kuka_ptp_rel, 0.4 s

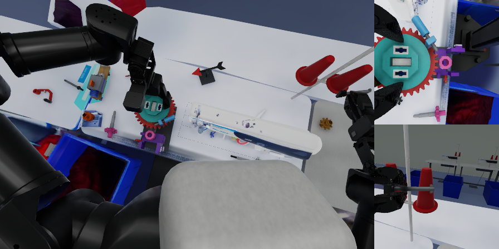R joints 23 -37 -29 -127 -132 5 -39, 490 -412 299, 91 7 -40, -38 -16 -91, 9. L joints -110 57 -126 -105 0 -42 -71, 320 234 193, -26 -1 -97, -6 100 0, 81. Camera 149 58 863, 20 5 -98, 24 -97 0

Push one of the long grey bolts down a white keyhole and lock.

R: PTP_REL {A1 -3.56, A2 4.78, A3 -0.38, A4 -3.72, A5 -2.49, A6 -0.24, A7 -4.03}
R: GRIP(0.0)
L: GRIP(81.6)
